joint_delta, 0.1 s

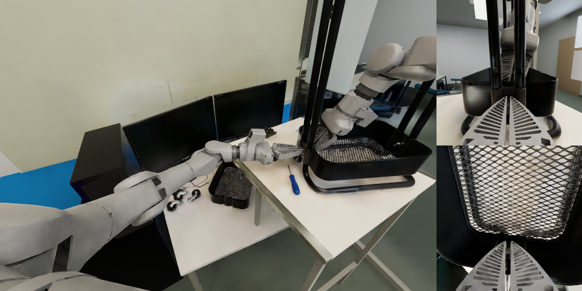R joints 58 -41 -124 -68 -139 -1 -63, 650 -174 111, 10 37 -92, -96 -21 -19, 7. L joints 6 23 55 -53 -46 -13 -54, 641 -127 107, 22 -97 -7, -98 -22 0, 3. Base. Head 13 36. Camera 46 35 548, 79 22 -58, 20 -98 -9

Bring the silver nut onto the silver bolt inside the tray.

R500496500497503497503515 L500500500500500500500501 E500500
